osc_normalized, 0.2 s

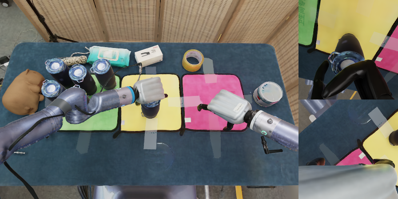R 405 -232 230, -20 16 -97, 63 78 0, 93, tips -11 77 136, -19 155 142, -27 81 91, -40 84 74, -56 80 64. L 492 -15 171, -13 -4 -99, 36 -93 -1, 87, tips 21 76 136, 32 149 144, 34 79 85, 49 83 74, 61 81 59. Camera 229 -18 865, 35 1 -94, 3 -100 0

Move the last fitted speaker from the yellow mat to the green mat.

[0.000, 0.000, 0.000, 0.000, 0.000, 0.000, -0.93, 0.000, 0.000, 0.000, 0.000, 0.000, 0.000, 0.000, 0.000, 0.000, 0.000, 0.000, 0.000, 0.000, 0.000, 0.000, -0.004, -0.001, -0.018, -0.003, 0.002, 0.002, -0.61, 0.000, 0.000, 0.000, 0.000, 0.000, 0.000, 0.000, 0.000, 0.000, 0.000, 0.000, 0.000, 0.000, 0.000, 0.000]
